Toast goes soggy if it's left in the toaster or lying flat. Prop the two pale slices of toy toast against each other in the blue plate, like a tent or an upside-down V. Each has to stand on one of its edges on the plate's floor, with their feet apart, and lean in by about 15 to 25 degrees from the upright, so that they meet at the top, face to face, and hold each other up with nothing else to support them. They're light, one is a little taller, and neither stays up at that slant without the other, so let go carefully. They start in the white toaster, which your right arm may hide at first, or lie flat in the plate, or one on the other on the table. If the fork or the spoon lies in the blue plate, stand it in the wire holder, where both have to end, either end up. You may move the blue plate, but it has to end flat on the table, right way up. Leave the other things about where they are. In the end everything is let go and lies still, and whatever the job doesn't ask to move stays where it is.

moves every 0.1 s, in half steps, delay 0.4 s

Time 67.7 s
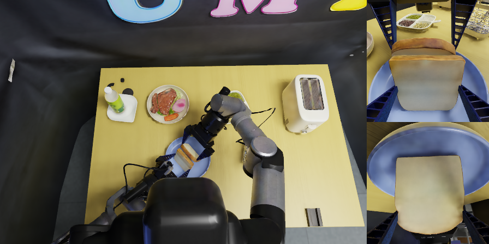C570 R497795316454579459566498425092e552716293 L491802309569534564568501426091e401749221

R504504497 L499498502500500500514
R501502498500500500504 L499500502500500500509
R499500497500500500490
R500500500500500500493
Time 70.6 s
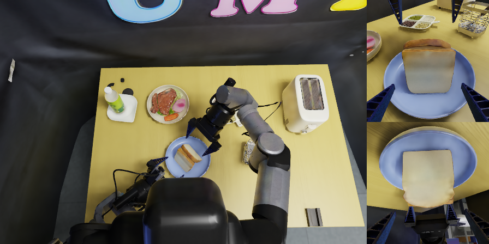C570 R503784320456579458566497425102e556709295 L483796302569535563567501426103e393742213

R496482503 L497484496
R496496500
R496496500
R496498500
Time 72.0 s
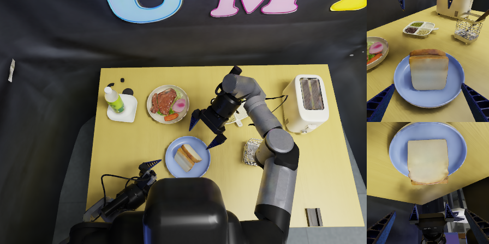C570 R506770323456579458566497425102e559702296 L478784297569534564568501426103e387735207

hold
hold
hold
hold
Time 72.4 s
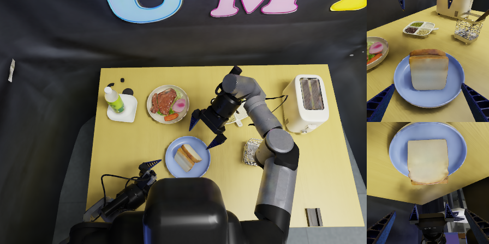C570 R506770323456579458566497425102e559702296 L478784297569534564568501426103e387735207

hold
hold
hold
hold
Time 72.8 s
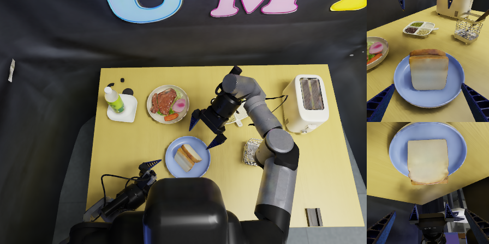C570 R506770323456579458566497425102e559702296 L478784297569534564568501426103e387735207

done
